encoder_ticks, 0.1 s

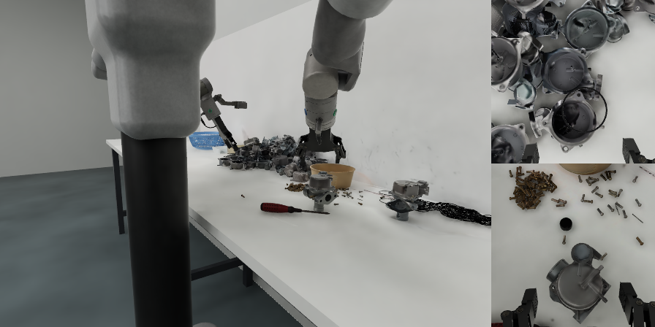R joints 29 74 -71 -126 62 22 -14, 345 -122 137, 52 50 -69, 70 -72 0, 72. L joints 18 64 -2 -103 -64 50 2, 396 419 94, 49 -7 -87, -16 -99 0, 72. Camera -156 -636 259, 49 85 -19, 86 -50 0
2373,2885,1238,616,2755,2293,1887,72,2248,2776,2026,874,1316,2620,2075,72

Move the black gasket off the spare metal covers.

2375,2886,1241,613,2757,2295,1887,72,2248,2776,2026,874,1316,2620,2075,72
